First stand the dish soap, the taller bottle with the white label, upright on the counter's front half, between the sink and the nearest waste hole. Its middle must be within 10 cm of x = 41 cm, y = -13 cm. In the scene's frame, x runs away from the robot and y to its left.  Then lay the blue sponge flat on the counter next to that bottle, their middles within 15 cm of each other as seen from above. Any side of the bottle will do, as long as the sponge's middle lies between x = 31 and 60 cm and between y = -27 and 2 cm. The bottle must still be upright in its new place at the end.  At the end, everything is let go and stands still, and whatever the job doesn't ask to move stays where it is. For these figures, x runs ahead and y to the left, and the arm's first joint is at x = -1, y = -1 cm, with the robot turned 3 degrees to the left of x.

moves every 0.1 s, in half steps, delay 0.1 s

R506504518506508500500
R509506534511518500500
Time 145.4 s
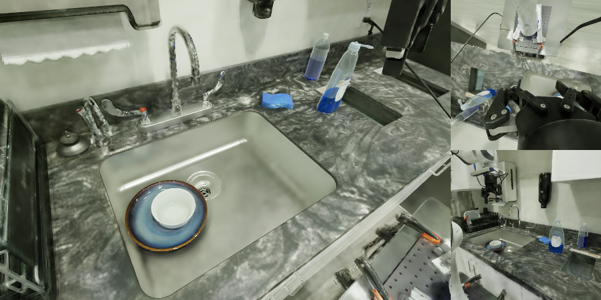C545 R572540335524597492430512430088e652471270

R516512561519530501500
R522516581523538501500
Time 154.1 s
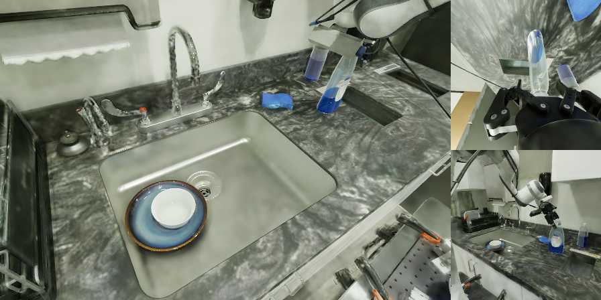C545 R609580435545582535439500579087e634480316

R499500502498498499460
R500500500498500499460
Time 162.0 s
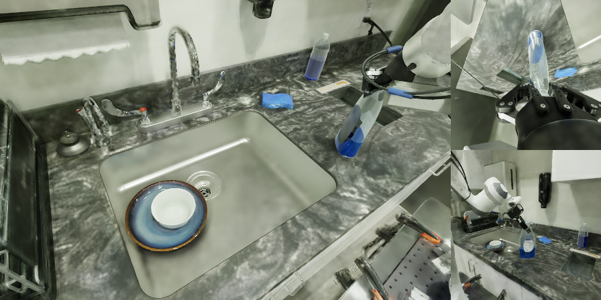C545 R605580384511582556402500520034e653472262

R502504496
R502504496
R502504496
R501504498500500500540
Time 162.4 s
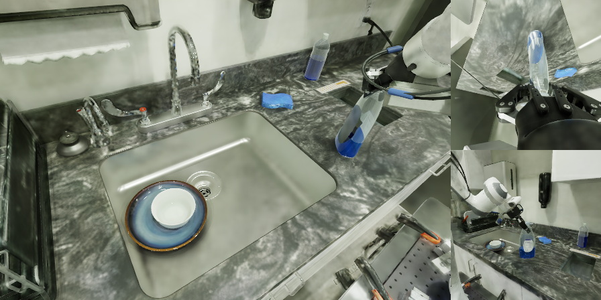C545 R605580384511582556402500519034e654473262

R501504498500500500540
R501504498500500500540
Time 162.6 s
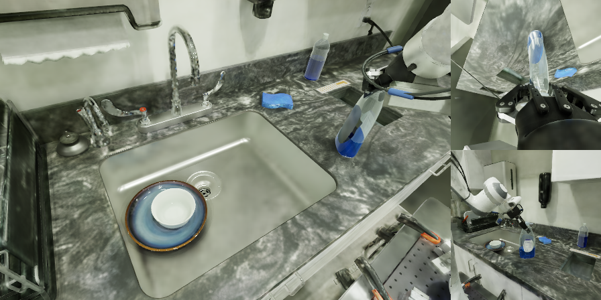C545 R605580384511582556402500519037e654473262

R500500500500500500540
R497474497500500500537
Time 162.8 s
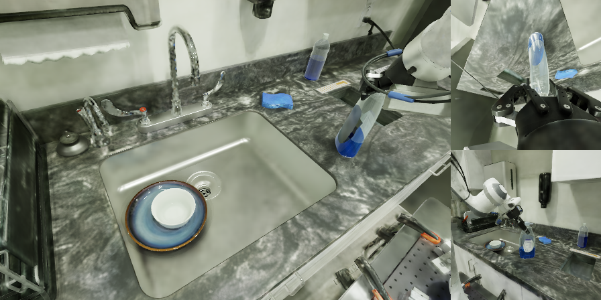C545 R605581383511582556402500520055e654473262

R494452489497500501528
R490418472493500501519
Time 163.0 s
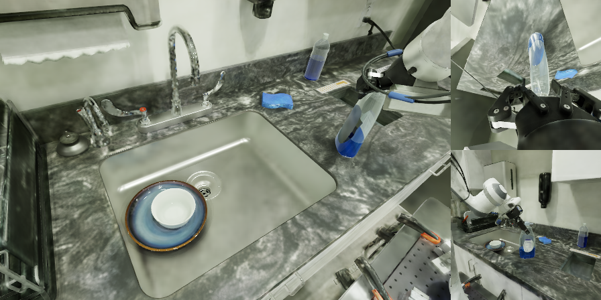C545 R605580383511582556402500520074e654473261

R491390455491498501509
R461384453487494501500
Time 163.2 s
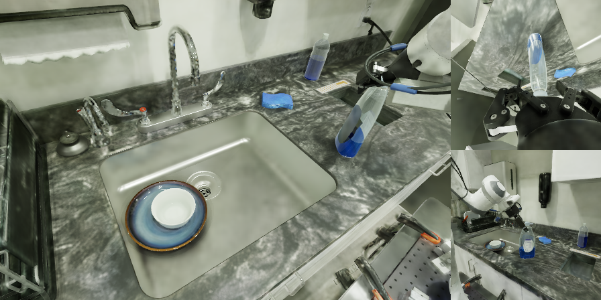C545 R604576381511583555402500521088e657474258

R433394452482488501500
R414442472480484500500
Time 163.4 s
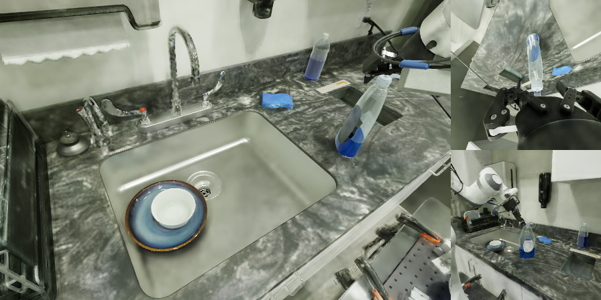C545 R602567378511583554402499520088e662476254

R405486493480482500500
R405520510479482498500
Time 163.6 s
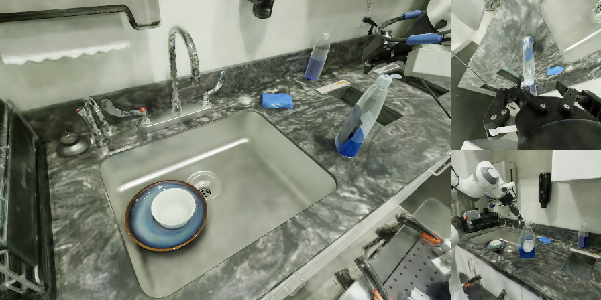C545 R596562375507585553401498517088e665477253

R428528515482488497500
R422534526482484497500
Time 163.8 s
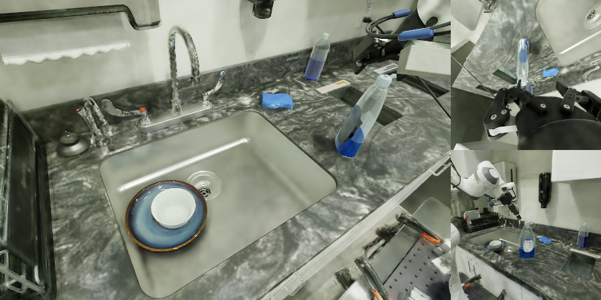C545 R591563375506586551401499514088e664475257

R412536532484478497500
R402540537483472499500
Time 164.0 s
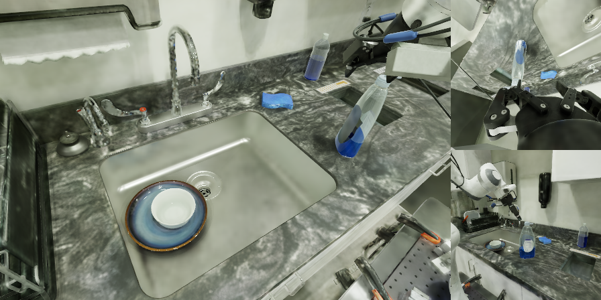C545 R587565376505587549401500511088e660473262

R402546547484464497500
R408552559484456497500
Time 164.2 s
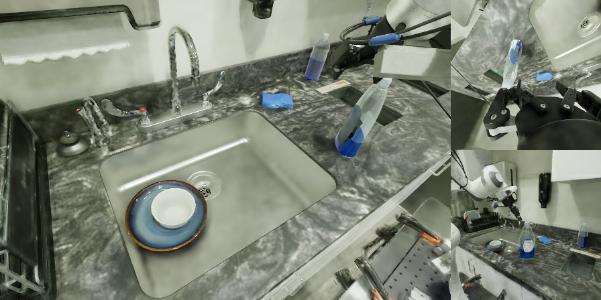C545 R581568378502588547400500504088e657472267

R432540552488464497500
R445540557488462497500
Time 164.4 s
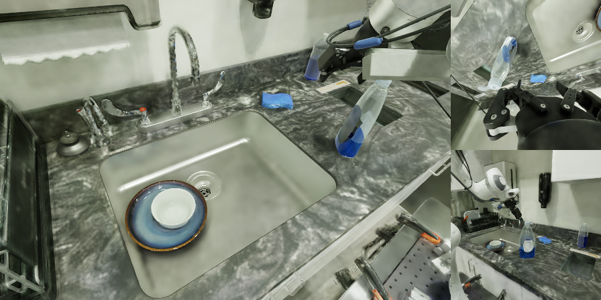C545 R576570380499589546400501497088e654471271

R451538560491456496500
R455538566491448496500
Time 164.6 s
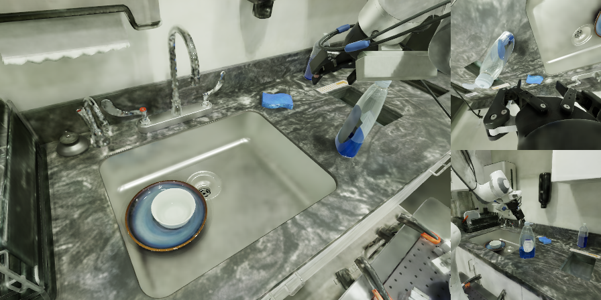C545 R573573384496590544401501488088e651470277

R461542572493446497500
R468542576493444497500
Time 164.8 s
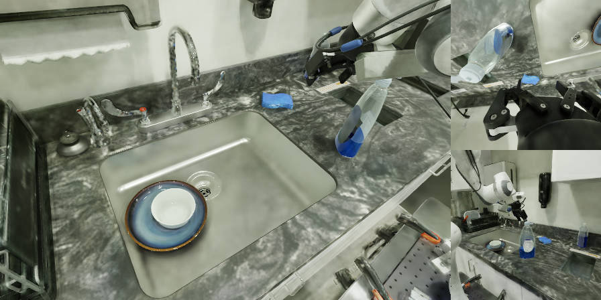C545 R571576387491590542403501477088e649470281

R473542575495444496500
R476540577496444494500
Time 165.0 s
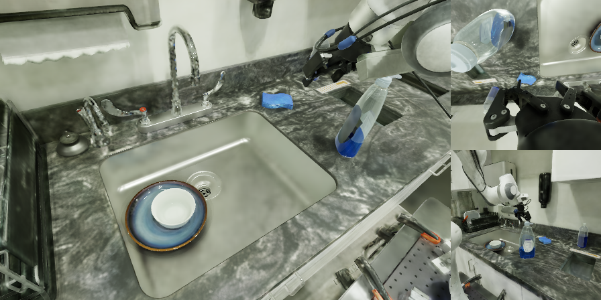C545 R569579393485591538408501461088e646471287

R479538576498442495500
R479538576498442495500
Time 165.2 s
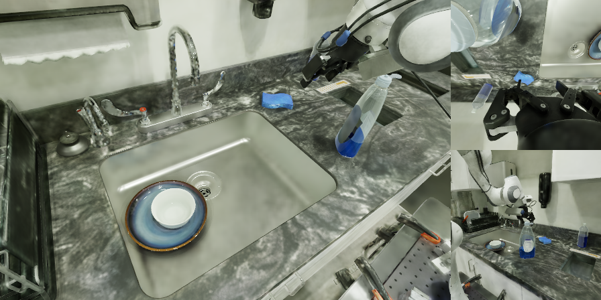C545 R569582397481592535414501449088e643471291

R480538578500442496500
R480538578500442496500
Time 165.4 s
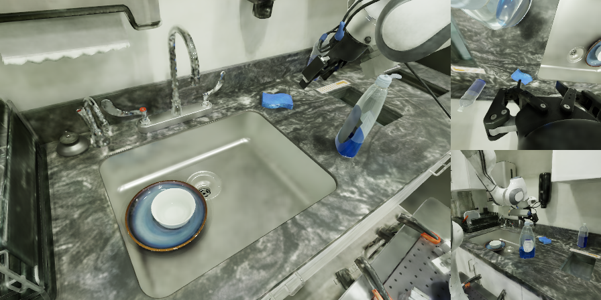C545 R569583401478592532420501440088e641472294

R480540578500442496500
R482540577498442495500
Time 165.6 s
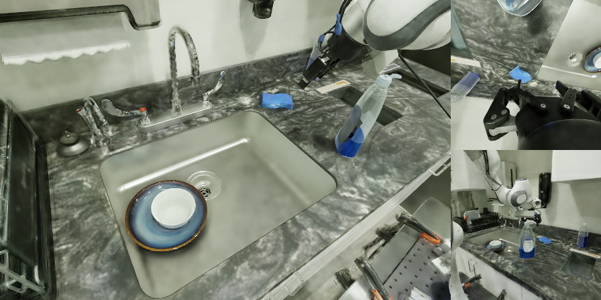C545 R569586407473592529431502428088e637473299

R482540577495442496500
R481540577495440496500
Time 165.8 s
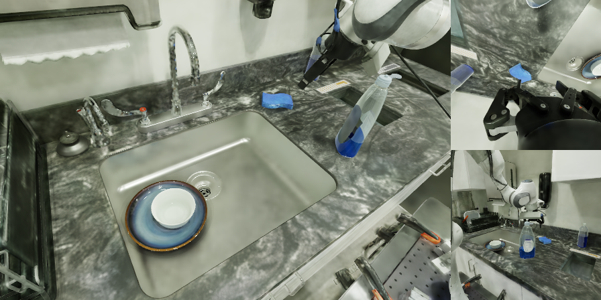C545 R569589411471592525441503419088e634475303

R478540578494440498500
R474540576494440498500
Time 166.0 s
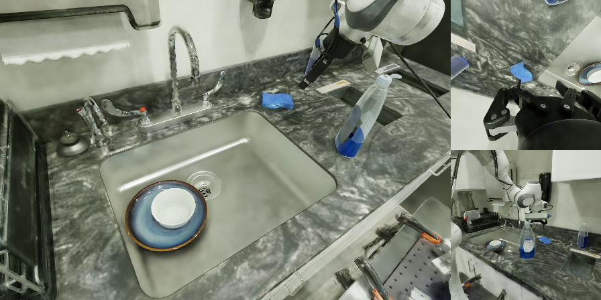C545 R570591416469593521452504412088e632477308

R473542575496440500500
R473542575496440500500
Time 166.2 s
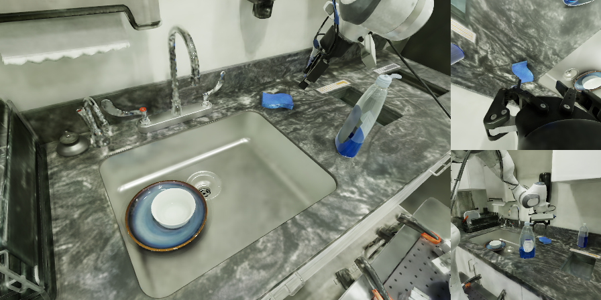C545 R570593421468594516465504406088e630480313

R473542575495442502500
R471532557495456502500
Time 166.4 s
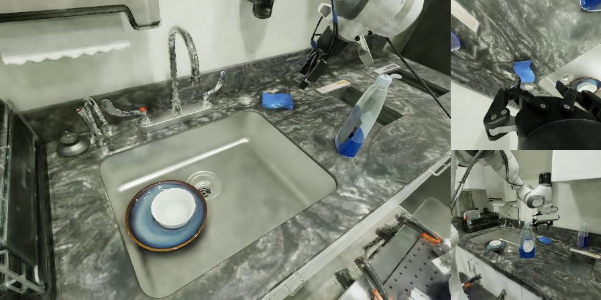C545 R571596425468594511478504402088e628483318

R471528553494460504500
R470526546494462504500
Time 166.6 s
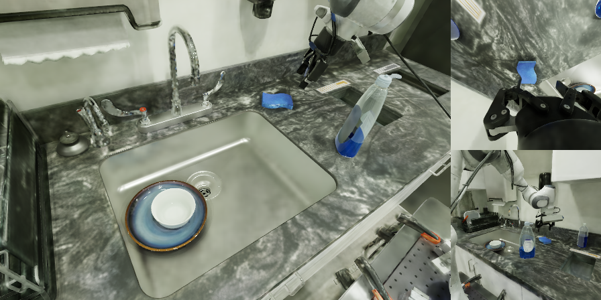C545 R571598428468594507486503401088e627485322

R471524542494462504500
R475522537497468503500
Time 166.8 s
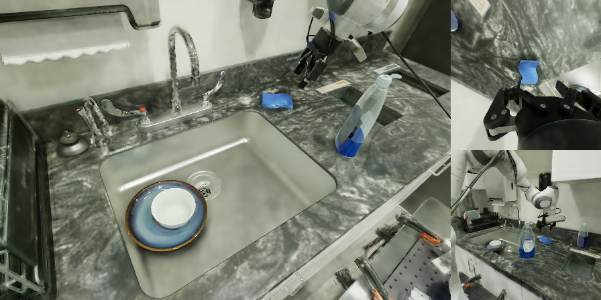C545 R570599432467594503496502400088e626488326

R477520534497472503500
R479518528497474503500
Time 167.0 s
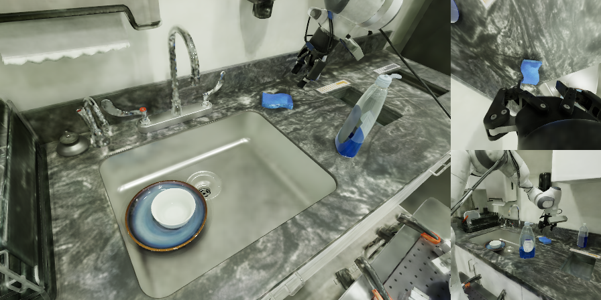C545 R570600434467594501502502400088e626491329

R478518526497476501500
R481518525497476501500
